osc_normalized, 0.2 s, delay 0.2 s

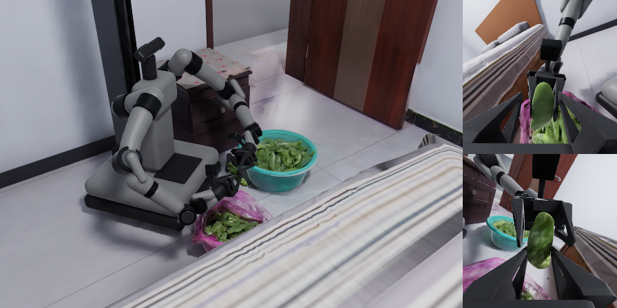R 410 -158 346, 35 93 11, 81 -35 47, 39. L 400 -162 379, -19 -96 -20, -88 26 -41, 63. Camera 827 -1398 1346, -27 78 -56, 94 33 0

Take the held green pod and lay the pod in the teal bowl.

[0.000, 0.000, 0.000, 0.000, 0.000, 0.000, 0.19, 0.000, 0.000, 0.000, -0.002, 0.004, 0.008, -0.25]
